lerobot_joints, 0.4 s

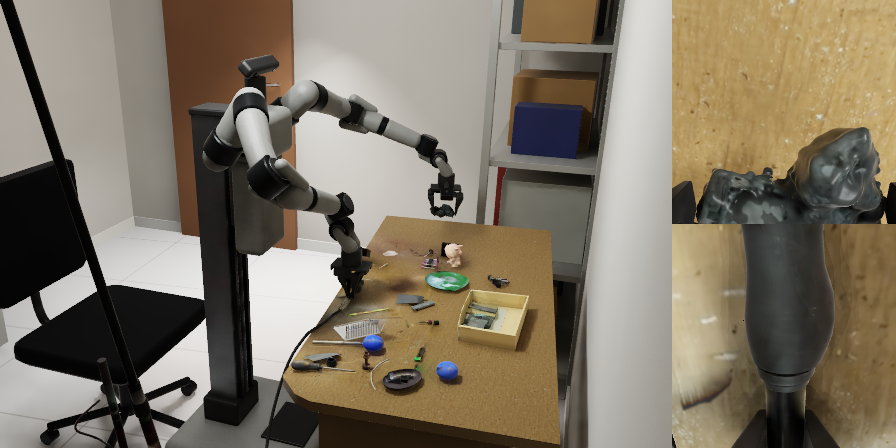R joints -53 42 -88 -115 11 63 -31, 308 -97 19, 0 -1 -100, 100 1 0, 13. L joints -40 65 -42 -70 -10 2 -68, 436 500 82, 0 -1 -100, -97 -24 0, 72. Camera 851 -1642 821, -33 88 -34, 93 36 0
{"right_j1.pos": -52.9, "right_j2.pos": 41.7, "right_j3.pos": -87.8, "right_j4.pos": -114.9, "right_j5.pos": 11.4, "right_j6.pos": 63.0, "right_j7.pos": -30.6, "right_grip.pos": 15, "left_j1.pos": -39.7, "left_j2.pos": 64.5, "left_j3.pos": -42.0, "left_j4.pos": -69.6, "left_j5.pos": -10.2, "left_j6.pos": 2.5, "left_j7.pos": -67.8, "left_grip.pos": 80}

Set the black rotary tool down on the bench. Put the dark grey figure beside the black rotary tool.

{"right_j1.pos": -52.7, "right_j2.pos": 41.0, "right_j3.pos": -88.0, "right_j4.pos": -114.8, "right_j5.pos": 11.1, "right_j6.pos": 63.2, "right_j7.pos": -30.4, "right_grip.pos": 37, "left_j1.pos": -39.7, "left_j2.pos": 64.5, "left_j3.pos": -42.0, "left_j4.pos": -69.6, "left_j5.pos": -10.2, "left_j6.pos": 2.5, "left_j7.pos": -67.8, "left_grip.pos": 35}
